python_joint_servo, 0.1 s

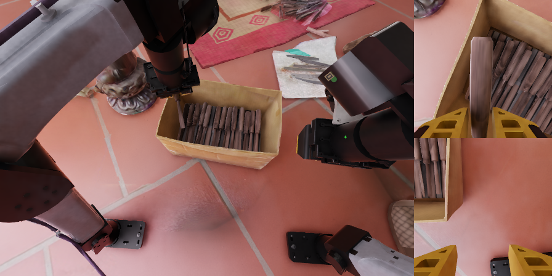R joints 36 72 81 -88 12 41, 194 -199 241, 29 -4 -96, -11 -99 1, 38. L joints -37 111 119 -89 -16 -53, 333 107 234, 28 12 -95, 30 -95 -4, 16. Camera 57 1 559, 42 6 -90, 6 -100 -4
right.servo_j([0.628, 1.250, 1.418, -1.529, 0.203, 0.714])
right.gripper.move(0.038)
left.servo_j([-0.647, 1.930, 2.078, -1.560, -0.277, -0.917])
left.gripper.move(0.016)

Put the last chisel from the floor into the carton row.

right.gripper.move(0.039)
left.servo_j([-0.713, 2.008, 2.183, -1.509, -0.264, -0.802])
left.gripper.move(0.000)
